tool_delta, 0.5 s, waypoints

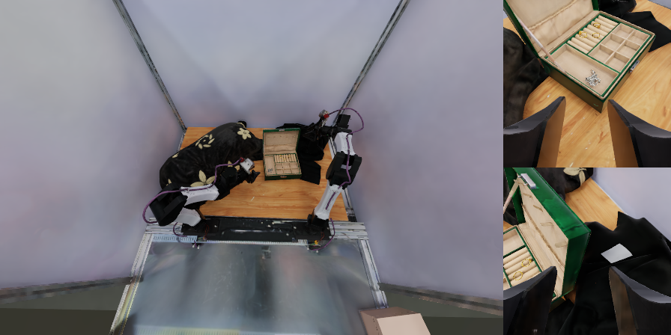R 321 734 690, -83 21 51, 53 3 85, 59. L 7 780 453, 75 14 65, 65 1 -76, 45. Camera 949, -2 86 51, 100 2 0

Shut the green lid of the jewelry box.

R498484558496496488501 L500500500500500500499
